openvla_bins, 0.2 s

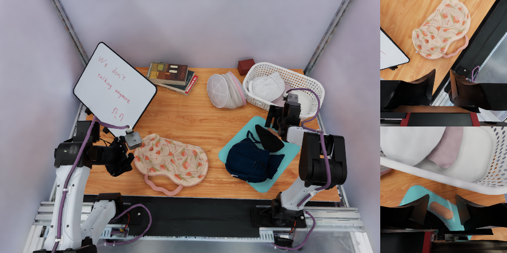R 398 -21 1077, 18 -32 93, 97 18 -13, 76. L -213 125 818, 56 13 82, 49 74 -46, 37. Camera 955, -1 -51 -86

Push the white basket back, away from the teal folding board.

128 128 128 128 127 128 232 128 128 128 128 128 128 114
